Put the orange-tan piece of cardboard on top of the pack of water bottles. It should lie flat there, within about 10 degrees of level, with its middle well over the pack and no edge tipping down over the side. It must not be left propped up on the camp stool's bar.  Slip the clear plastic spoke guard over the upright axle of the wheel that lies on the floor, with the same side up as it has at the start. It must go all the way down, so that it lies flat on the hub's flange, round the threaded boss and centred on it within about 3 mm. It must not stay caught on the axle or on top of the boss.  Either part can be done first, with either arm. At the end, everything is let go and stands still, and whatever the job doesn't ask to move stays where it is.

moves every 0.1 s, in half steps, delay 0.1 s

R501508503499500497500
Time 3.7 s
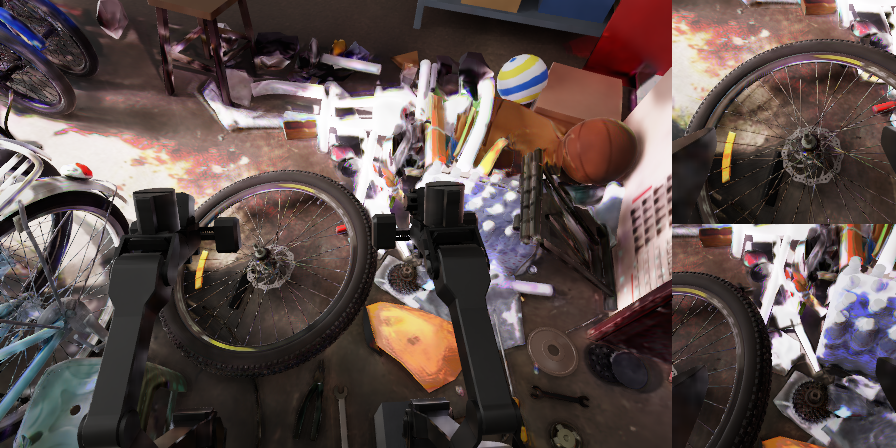C556 R536658359496564577600501504086 L430659357498563577600500503085

R503532509496498494500
R507564519492494487500
R507596523485490481500
R512624523481488475500
R514648515479484472500
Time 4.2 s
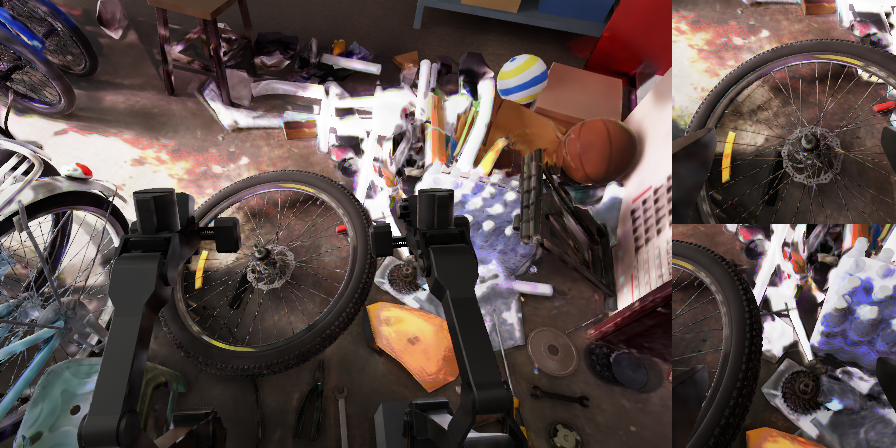C556 R537673362499570572599492509086 L430659357498563577600500503085

R517664499476482469500
R517676478473478466500
R520678458471476466500
R522676438471474467500
R521662421470474469500
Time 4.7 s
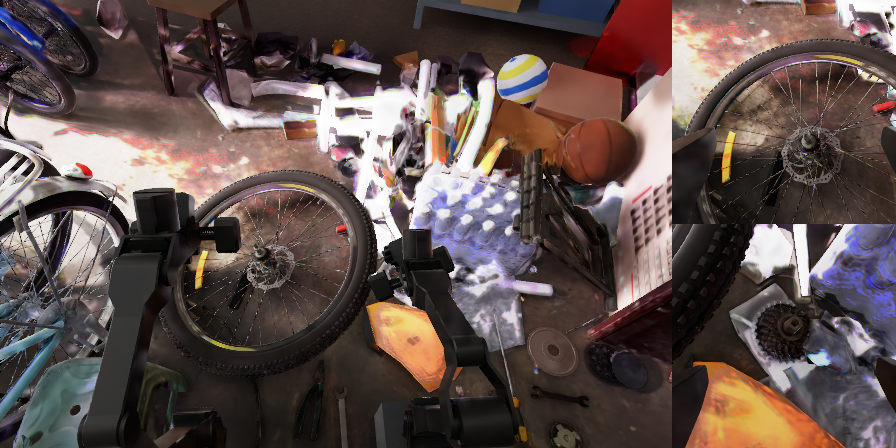C556 R542715356507583555591471532086 L430659356498563577600500503085

R521646404471474472500
R520626393471474474500
R517602394473474479500
R515580400476476482500
R513558414482480486500
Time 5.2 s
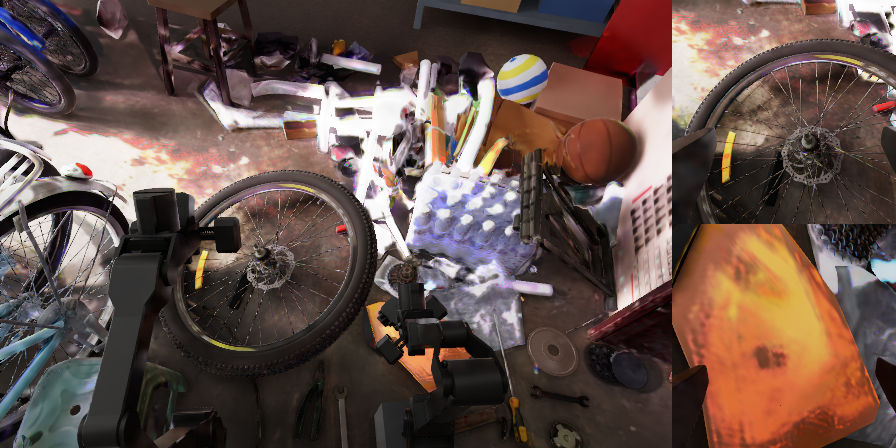C556 R547748329515592535572465561086 L430659356498563577600500503085

R509538434485486489500
R506520462492492493500
R503508484
hold
hold
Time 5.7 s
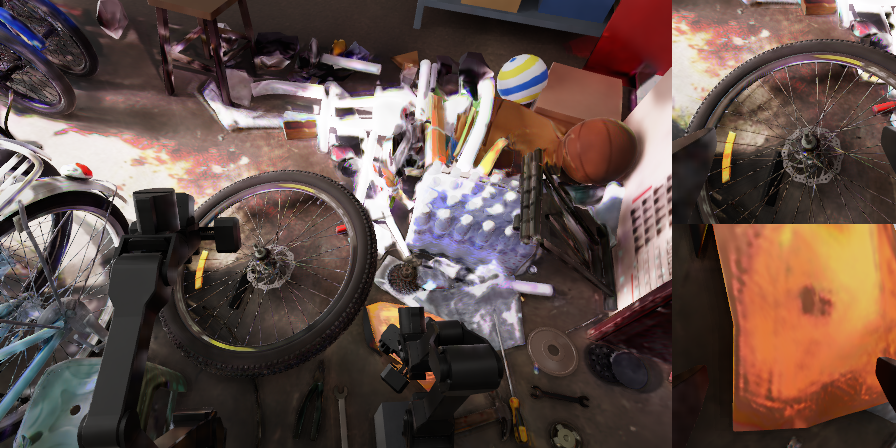C556 R548753320518594530566466567086 L430659356498563577600500503085

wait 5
R501512498503500497500
R500524500506500494500
R500524500508500494500
R499524502509502492500
R500528500509502492500
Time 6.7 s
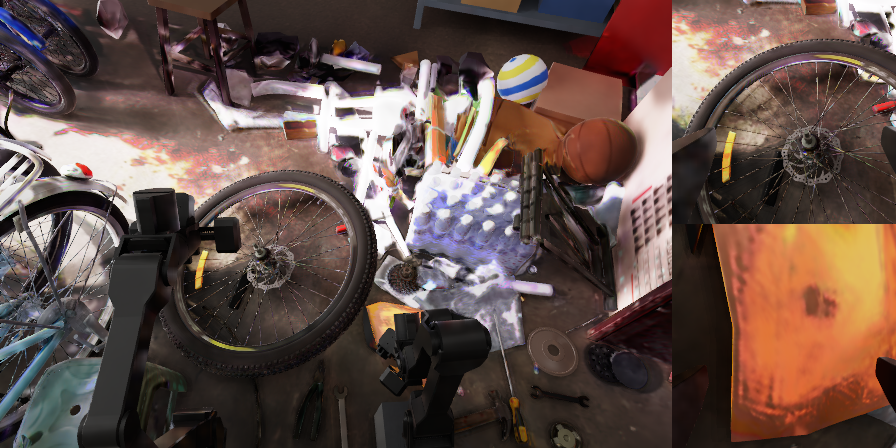C556 R548757319522592534563460567086 L430659356498563577600500503085

R500528500509502490500
R500520500506500494500
R499520502505500497500
R504526501503500497500
R502528507
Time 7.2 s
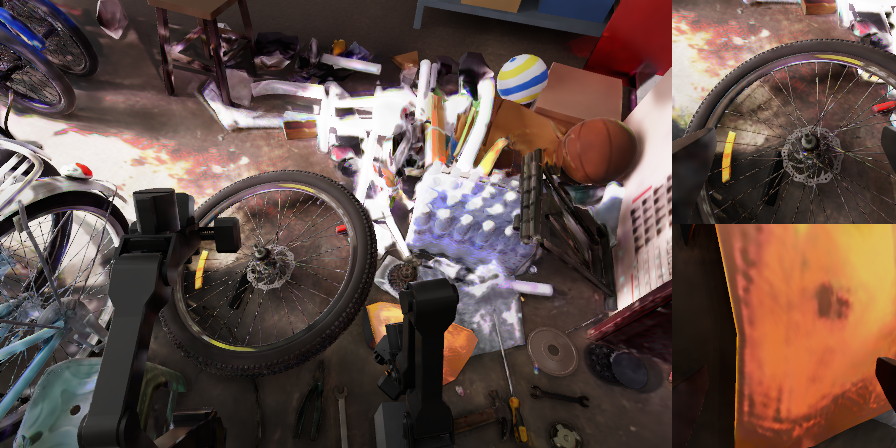C556 R548763319527588539562453563086 L430659356498563577600500503085

R506528508
R508528509
R504518508503500499500
R507508511
R512504514
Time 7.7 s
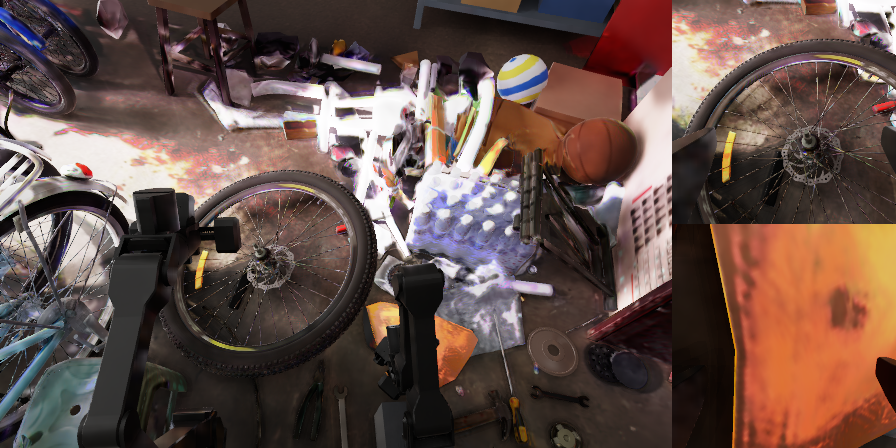C556 R549768321528587540561452563086 L430659356498563577600500503085

R515502519
R513502517
R508488513501500498500
R503476509499498496500
R498480506
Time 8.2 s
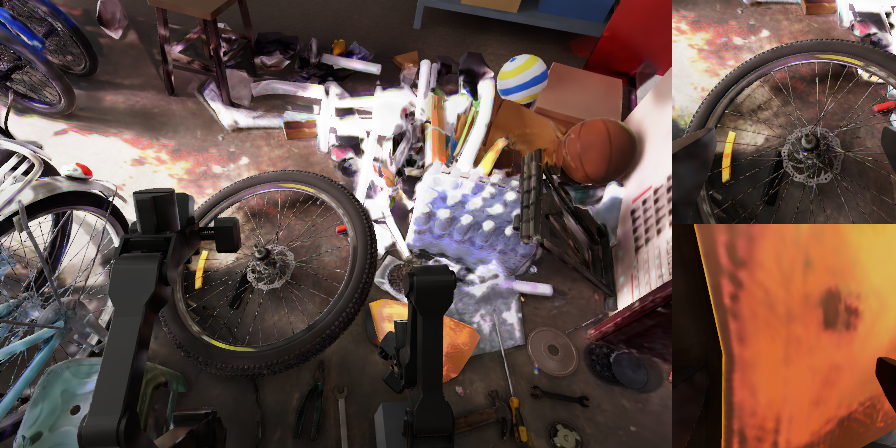C556 R552767325529587540560451563086 L430659356498563577600500503085

R501480504499498496500
R500476506500496494500
R499472508500496494500
R500478506
R501478509499496496500
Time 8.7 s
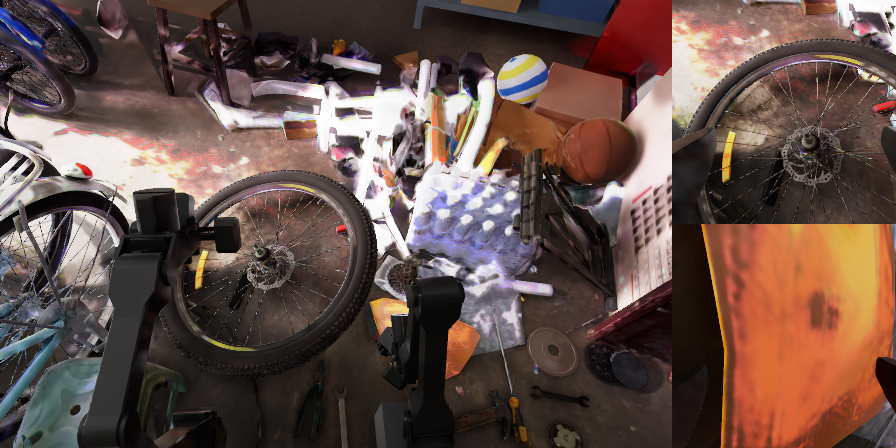C556 R552762326531586540556449565086 L430659356498563577600500503085

R503476511500496494500
R500472513501494492500
R500472515500494494500
R501478511
R502480513499496496500
